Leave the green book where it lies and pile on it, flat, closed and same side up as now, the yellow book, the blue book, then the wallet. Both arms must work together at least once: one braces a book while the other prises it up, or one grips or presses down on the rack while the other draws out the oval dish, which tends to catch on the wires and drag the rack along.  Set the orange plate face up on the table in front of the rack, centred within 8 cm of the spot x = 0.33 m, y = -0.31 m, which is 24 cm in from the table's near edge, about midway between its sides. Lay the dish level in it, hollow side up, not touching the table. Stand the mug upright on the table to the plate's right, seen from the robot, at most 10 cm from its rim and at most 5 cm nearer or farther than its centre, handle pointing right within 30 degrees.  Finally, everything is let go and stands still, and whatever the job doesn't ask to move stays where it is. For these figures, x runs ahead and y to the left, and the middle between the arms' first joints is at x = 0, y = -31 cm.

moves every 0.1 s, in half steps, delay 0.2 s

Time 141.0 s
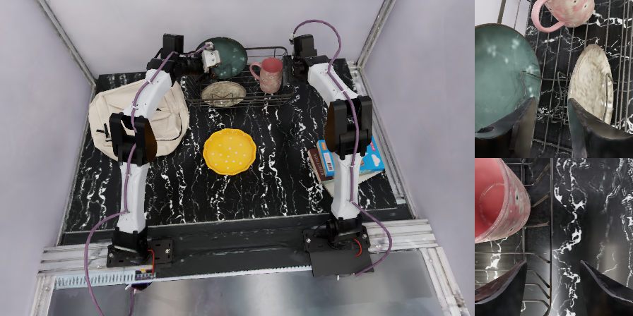C561 R546705445497574567600499506053 L478688443582541539518546413033

R500502500500500500460 L504602519488496510500
R500502500500502500460 L506576520494498507500
R500502500500502500485 L507562516497500505500
R500502500500500500493 L507548514
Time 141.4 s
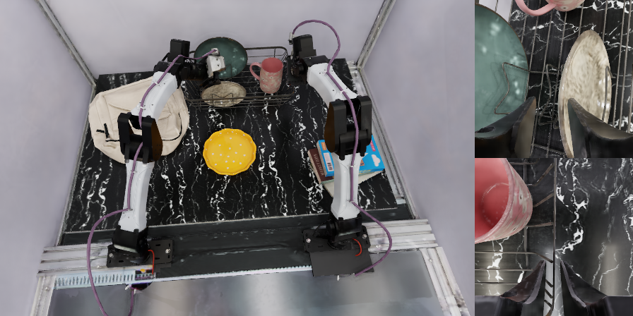C561 R546705445497574567600499506011 L479699445580547538517541411033

L508542512
L506540511499500504467
L506542509497500505467
L506542511497500505479
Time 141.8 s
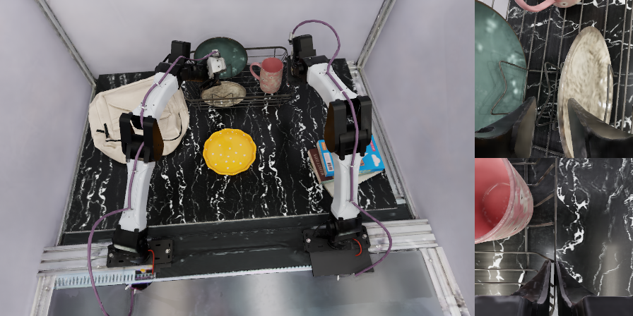C561 R546705445496574567600500506005 L479701445580548537517541411028

L503542517
L502552509497498505500
L502540500495498503500
L503524495
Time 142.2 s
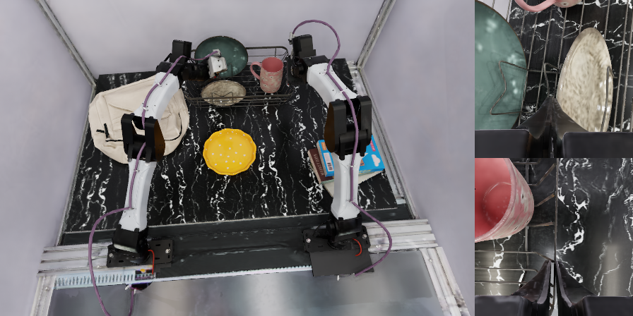C561 R546705445497574567600500506005 L479703447579548538517543411000

L504520491492500500500
L503516484492502500500
L504514482494502501500
L505508477496502501500
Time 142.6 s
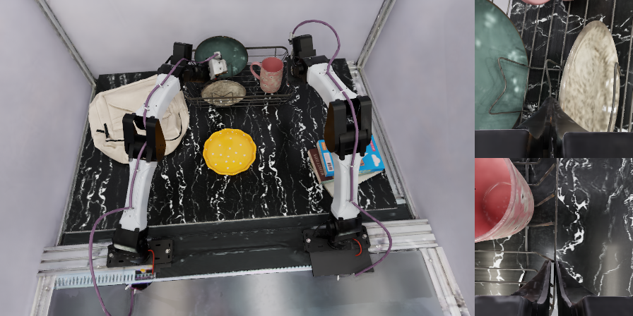C561 R546705445497574567600500505005 L479704448578548539517545412000

L505500468498502500500
L508474463504502499500
L512436472517504497500
L515404479527504496500
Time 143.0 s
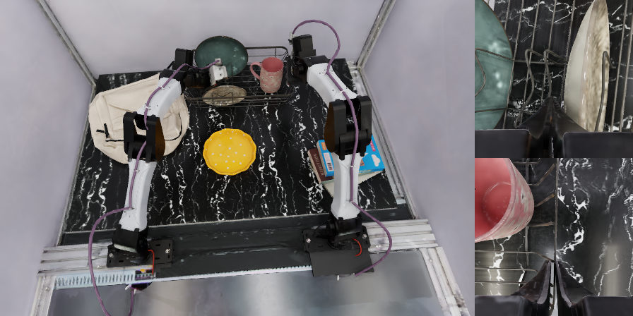C561 R546705445497574567600500506005 L478712446577551538516541410000

L517400477529504496500
L515398479531504496500
L514394482534504495500
L513386488529504496500
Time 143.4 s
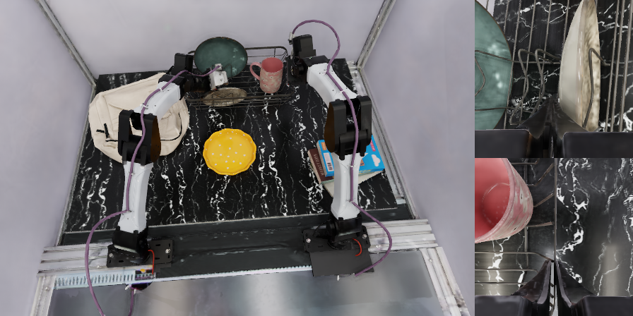C561 R546705445497574567600499506005 L478710442577550540515547413000

L509380494526504495500
L505364503524502495500
L501352506522500494500
L499332504522500494500
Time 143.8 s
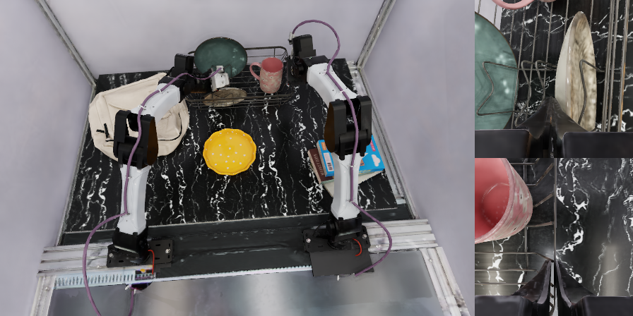C561 R546705445497574567600499506005 L480705439577548541514551415000

L498320498519500496500
L496318489517500495500
L495318483515500497500
L496358481513500497500
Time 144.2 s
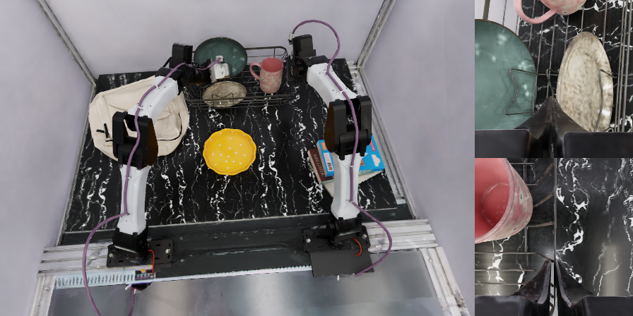C561 R546705445497574567600499506005 L480693441578546543514554417000

L494396480509500498500
L494440482
L495450487
L495440493511500498500
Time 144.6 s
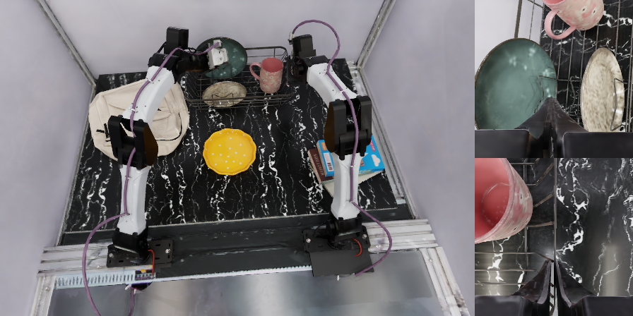C561 R546705445497574567600499506005 L481679440578544544514556419000

L496436497513500497500
L498438500513500497500
L496448497511500496500
L496458497509500498500
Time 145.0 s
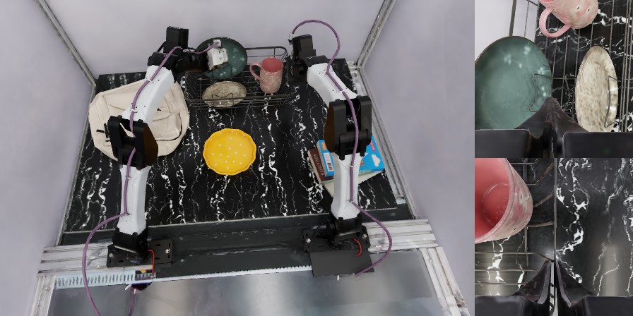C561 R546705445497574567600499506005 L480678439578545544514556418000

L497472495506500499500
L498490500
L500504502
L499514504
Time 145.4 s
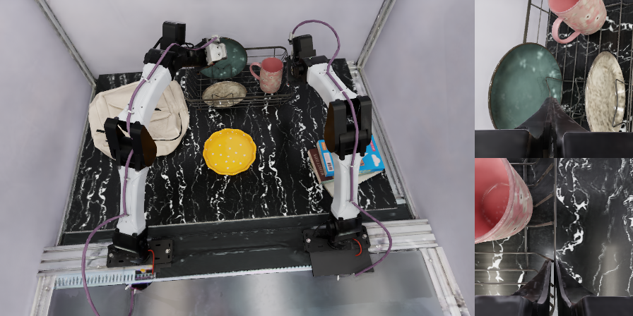C561 R546705445497574567600499506005 L480671439578542546515559421000

L499514504
L499514504
L499514504
L499514504
L499512504
L499512504
L499512504
L497536505490498500514
L494558509482494500509
L490580510474492499516
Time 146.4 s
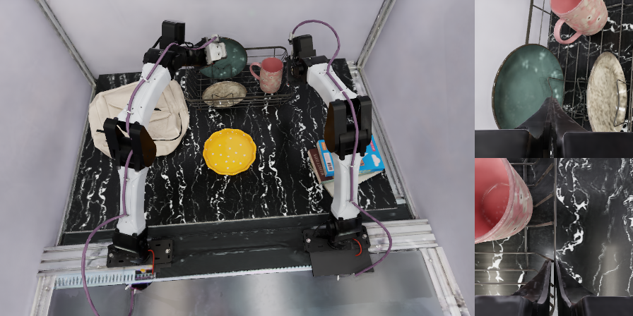C561 R546705445497574567600499506005 L480671439578542546515560421001

L489600512467490499507
L488606510464488498515
L486606507461488500510
L482598506464488498514
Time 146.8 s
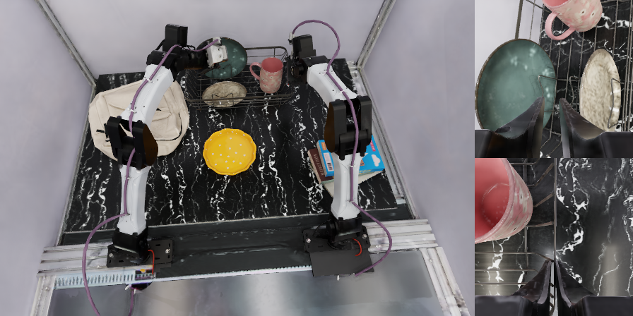C561 R546705445497574567600499506005 L481678440578545544516554417018

L482590508465486499509
L481578510474488499506
L485566515480490498500
L488558518486492497500
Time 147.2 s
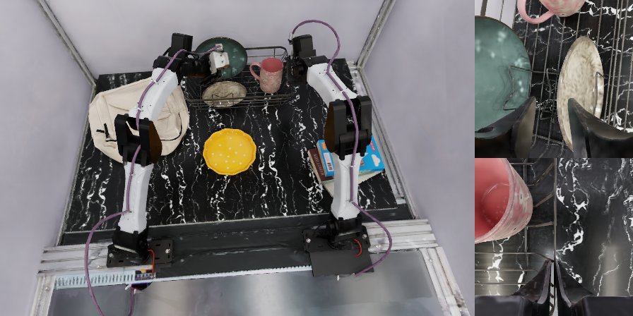C561 R546705445497574567600499506005 L480692441576551540518542411034

L492552521490494498500
L494546521495494497500
L495538523496494497500
L495534523498496498500
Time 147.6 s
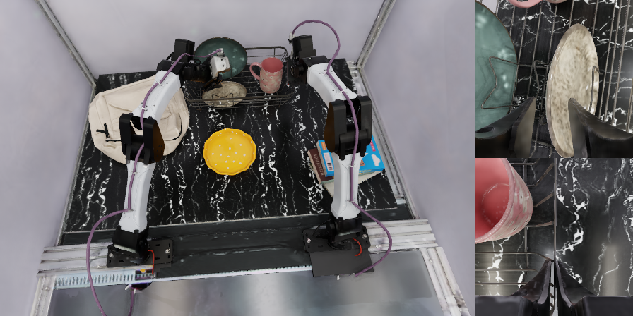C561 R546705445497574567600499506005 L480700442575554538520536409034

L493538523
L494532521
L493522515
L491506514
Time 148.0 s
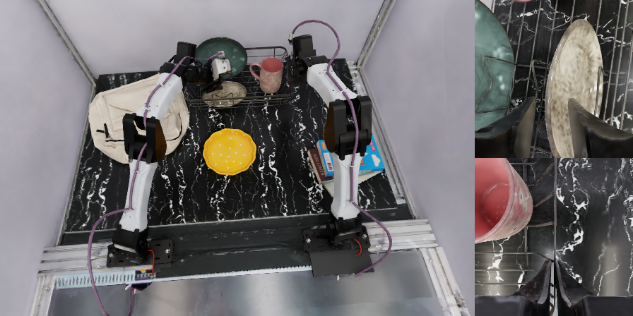C561 R546705445497574567600499506005 L480705444575554538520536409034

L491498512
L491498512
L490502510
L490506508
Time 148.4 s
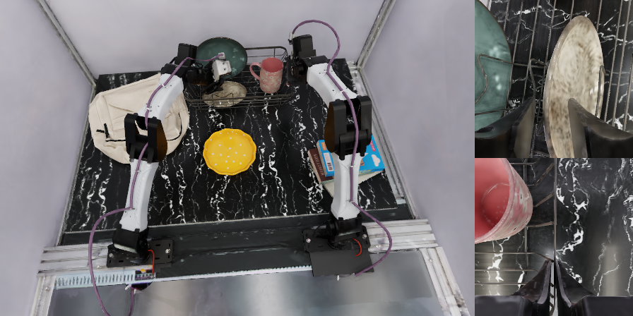C561 R546705445497574567600499506005 L480706444575555538520536409034

L493508505
L498508502
L502506498
L505504497
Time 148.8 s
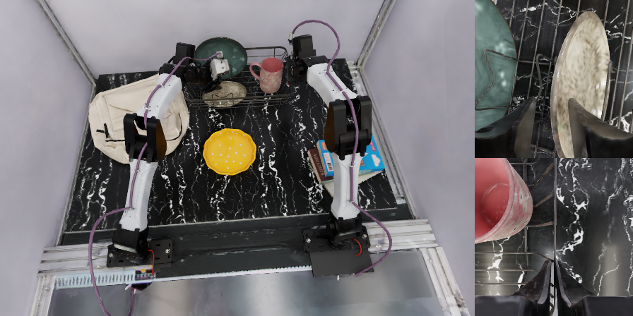C561 R546705445497574567600499506005 L479706446575554539522536409034

L505502497
L505500497
L505500497
L505500497
L505500497
L502500498
hold
L500500498500500500466
L502498498500500500466
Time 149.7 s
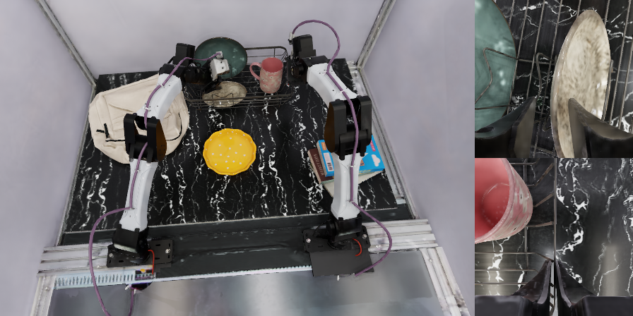C561 R546705445497574567600499506005 L479707446575554539522536409034

L502496498500500500479
L500496502502500500494
L497496504504500501494
L497496504504500501494
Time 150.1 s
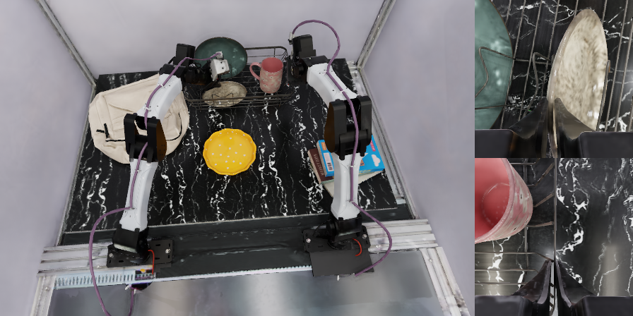C561 R546705445497574567600499506005 L479707445575554538522534409007

L500496502
L500496502
L500496502
L500496502
L498492498506500501494
L497488493510502500494
L496484489514502501494
L495480487516504503494
L497472485518504504494
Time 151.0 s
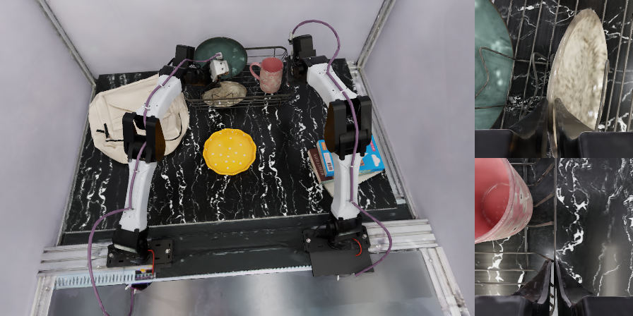C561 R546705445497574567600499506005 L479707445575553540523536409007

L497464485520504504494
L495458485522502505494
L495448485525500505494
L497440485527498506494
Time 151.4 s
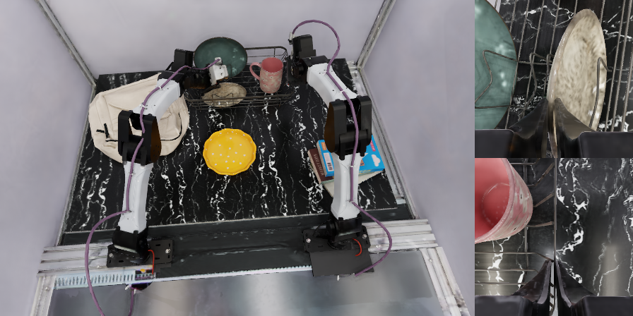C561 R546705445497574567600499506005 L478706443576550542521543412007

L499432485528498504494
L502416490524500501494
L506400493520500500494
L509382496517502497494
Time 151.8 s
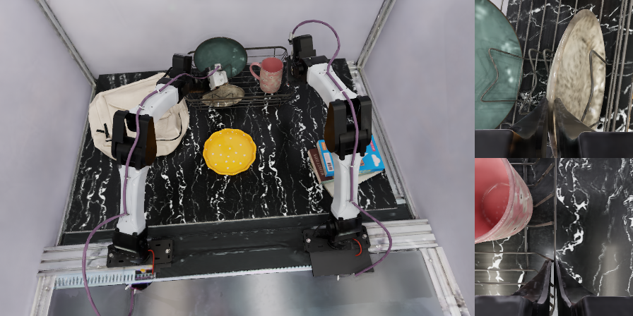C561 R546705445497574567600499506005 L477705440574548547519552417007

L509362496515502497494
L514338493515502495494
L514318491515504495494
L513310484516504493494
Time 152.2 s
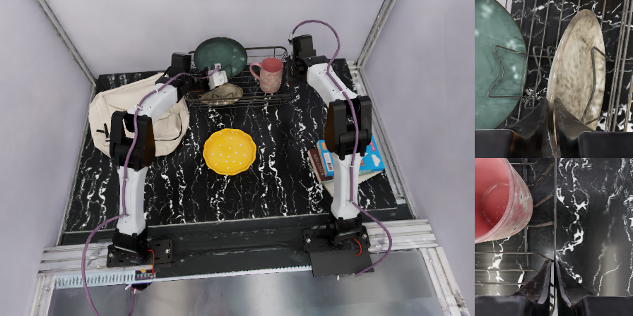C561 R546705445497574567600499506005 L476702440573549548519553417007

L515308479513504495494
L513344476511504494494
L514384474509504496494
L511428476505504497494
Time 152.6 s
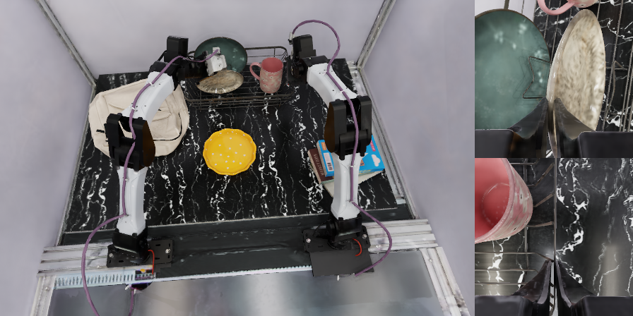C561 R546705445497574567600499506005 L476685442573547550519556419007

L511446476
L512440482507502495494
L513432486511502494494
L512430490511502494494
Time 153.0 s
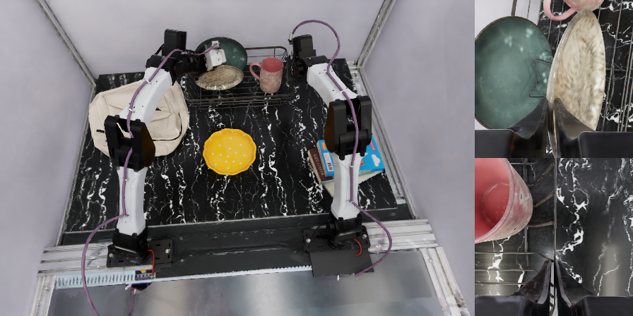C561 R546705445497574567600499506005 L476681440573548549519554418007

L508434491511502494494
L503446496509502496494
L498470498505500497494
hold
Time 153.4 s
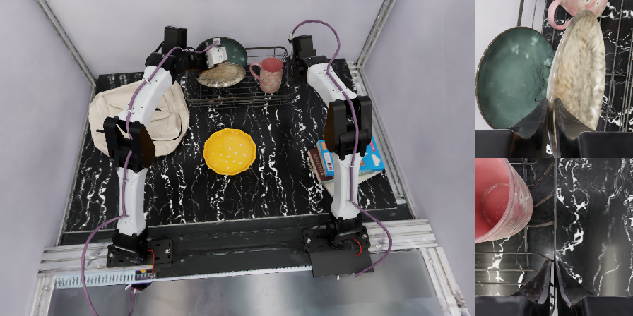C561 R546705445497574567600499506005 L478673439574545550519558421007

L500518502
L500524502
L500524502
L500524502
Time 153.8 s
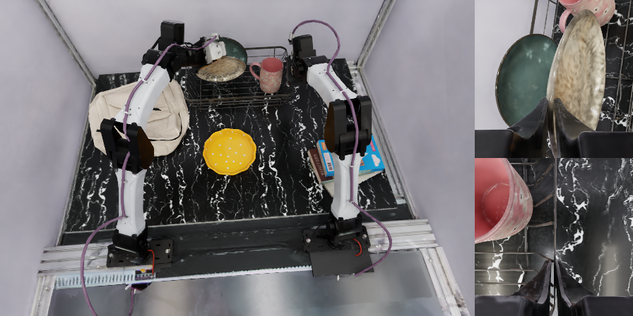C561 R546705445497574567600499506005 L478670439574543551519560422007

L500524502
L500522502
L500522502
L500522502
L500520502
L502516502
L501510504
L502510502
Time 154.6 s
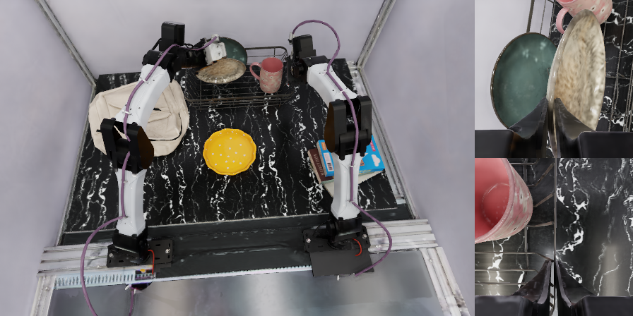C561 R546705445497574567600499506005 L478671438574544551519559421007

L501510504
L502506502
L502504502
hold
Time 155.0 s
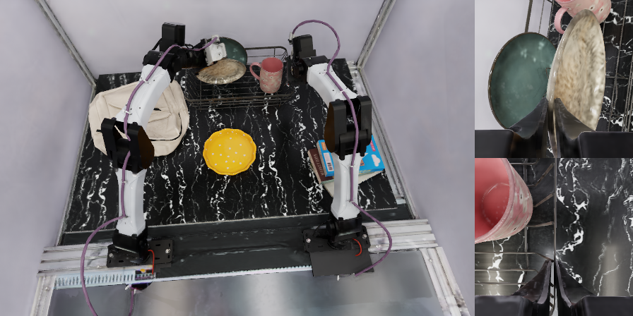C561 R546705445497574567600499506005 L478672438574544550519558421007

L500496502
L500494500
L500494502
L500494500
L500494500
L500494500
L500494500
L500494500
R500500500500502500538 L498496479482492490494
R500500500500500500538 L498496459463482480494
R500498502500500500532 L497506434445474470494
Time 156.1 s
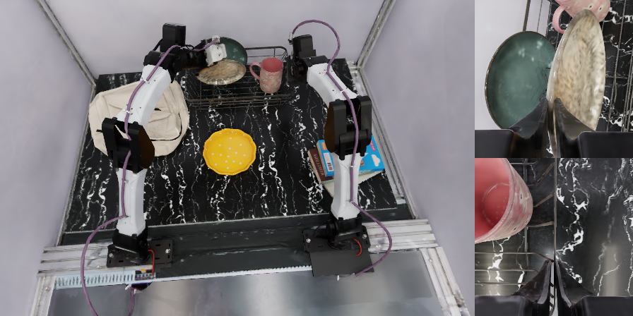C561 R546706445497574567600499506007 L478673439574544550519557420007

R497486514506500501500 L496510413436470466494
R496462518510500502500 L495500399434468462494
R496440518510500502500 L497482399441466459494
R496412518510500502500 L501480398444466457494
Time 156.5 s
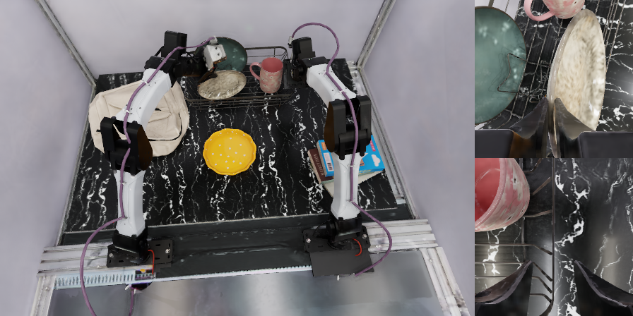C561 R546709443497577563600499506041 L477682431573551545534530411007

R496392518512500502500 L503490398444466456494
R498388512510500502500 L505504399442466457494
R500396502 L505518399438466456494
R485416505504492503500 L506528403438466456494
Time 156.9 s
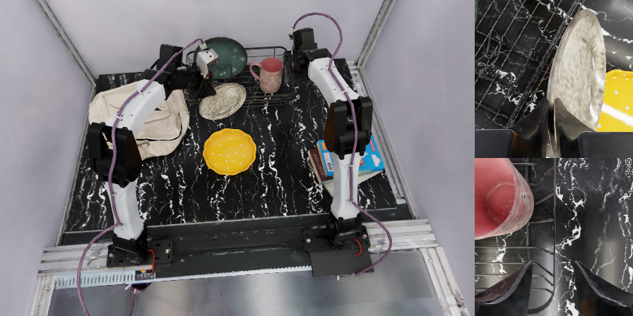C561 R546696445497574567600499506041 L476687414574553542554491416007

R470432508504482503500 L506534405438466456494
R435460519511460506507 L507548409438466456494
R404480529516440510507 L507560416438466454494
R378488536525426509510 L509578426442468457494
